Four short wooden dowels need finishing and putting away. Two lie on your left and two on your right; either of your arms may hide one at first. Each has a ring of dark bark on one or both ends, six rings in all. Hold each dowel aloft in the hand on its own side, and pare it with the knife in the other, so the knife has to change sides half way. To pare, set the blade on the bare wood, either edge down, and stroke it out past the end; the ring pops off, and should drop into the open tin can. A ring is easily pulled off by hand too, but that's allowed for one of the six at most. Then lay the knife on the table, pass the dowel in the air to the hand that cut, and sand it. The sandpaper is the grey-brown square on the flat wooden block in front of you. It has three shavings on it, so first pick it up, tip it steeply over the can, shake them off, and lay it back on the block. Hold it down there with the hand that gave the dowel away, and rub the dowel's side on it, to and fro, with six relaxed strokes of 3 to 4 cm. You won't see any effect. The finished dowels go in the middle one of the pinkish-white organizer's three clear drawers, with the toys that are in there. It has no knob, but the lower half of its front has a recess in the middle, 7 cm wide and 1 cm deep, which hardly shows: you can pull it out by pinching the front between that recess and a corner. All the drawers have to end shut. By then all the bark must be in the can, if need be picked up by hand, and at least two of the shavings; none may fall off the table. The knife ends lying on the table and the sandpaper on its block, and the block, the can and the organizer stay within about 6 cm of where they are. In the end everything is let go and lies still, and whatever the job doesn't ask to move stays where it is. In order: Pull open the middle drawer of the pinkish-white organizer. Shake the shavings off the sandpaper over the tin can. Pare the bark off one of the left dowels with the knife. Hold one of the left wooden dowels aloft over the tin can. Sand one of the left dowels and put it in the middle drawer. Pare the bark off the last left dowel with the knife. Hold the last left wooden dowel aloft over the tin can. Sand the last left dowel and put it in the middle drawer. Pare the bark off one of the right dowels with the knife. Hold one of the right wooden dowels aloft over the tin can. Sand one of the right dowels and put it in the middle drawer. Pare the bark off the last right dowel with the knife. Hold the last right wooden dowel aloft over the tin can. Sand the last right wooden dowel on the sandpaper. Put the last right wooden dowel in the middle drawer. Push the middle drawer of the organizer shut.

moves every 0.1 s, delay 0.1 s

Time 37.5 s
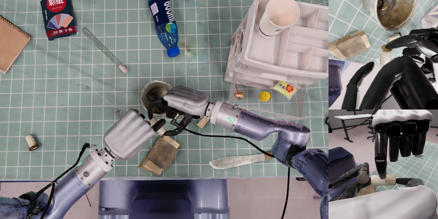C583 R494664258432539438432499573049e574592220 L490659254560580498560456567036e416589224

R511514491505509491490 L491514477477484495500
R511514491505510490490 L492520474476484495500
R508511490505509490490 L493525470474484495500
R506509490504508492490 L495526468474483495500
R504508490504506493490 L496528467474483496500
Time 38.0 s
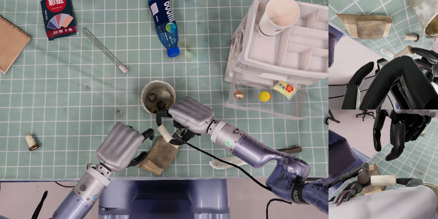C583 R499672253435561454442499581049e585589214 L486669241570570484533488593036e413593222

R502508490503506493490 L497528468474483495500
R500508489503506492490 L500529471475483495500
R498509487503507492490 L503529472476483496500
R496512484505508489490 L509526480480485497500
R495515482507508486490 L512523488484487497500
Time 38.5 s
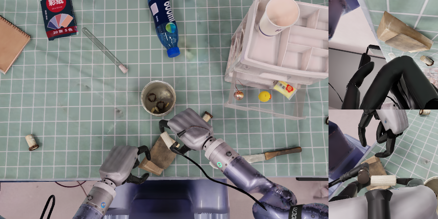C583 R500677248445578469449499586049e585594211 L486684227580556480505527596036e414603219

R491517481507509484490 L513520498491492498500
R489519482507509482490 L512518503496497499500
R489521485505506487490 L507514502
R492523490503504492490 L502512498
R500519495502502495490 L498511496
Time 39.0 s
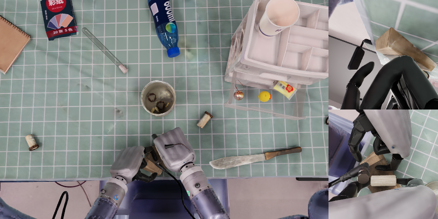C583 R496688240464592484459500591049e570605217 L490692228583553481499535594036e417608218

R502513494 L496510495
R505510495 L497506497
R506509494 L497505497
R504505497 L497505497
R503503499 L497505496
